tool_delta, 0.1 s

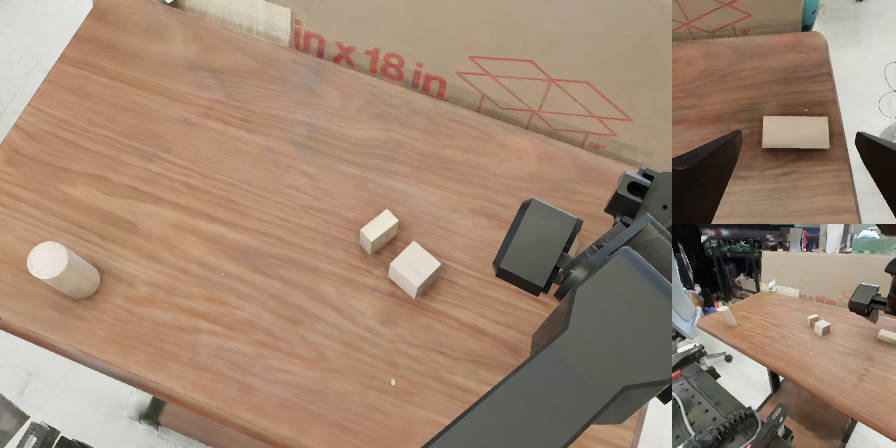R 224 619 244, 27 83 48, 88 0 -48, 83. Camera 667, 0 91 43, 100 0 0

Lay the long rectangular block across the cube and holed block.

R496500513500500500501
